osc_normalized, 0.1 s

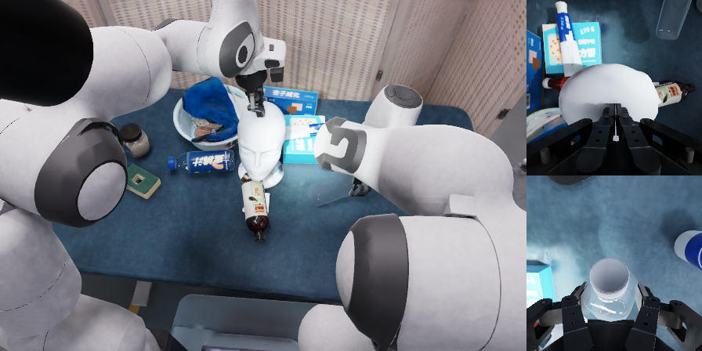R 423 -266 185, 6 6 -100, -100 -4 -7, 52. L 558 -18 282, 0 -17 -98, -100 0 0, 1. Camera -100 -71 996, 54 4 -84, 7 -100 0

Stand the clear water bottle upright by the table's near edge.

[-0.125, 0.072, 0.041, -0.162, 0.000, 0.004, 0.72, 0.000, 0.002, 0.000, 0.000, 0.000, 0.000, 1.00]
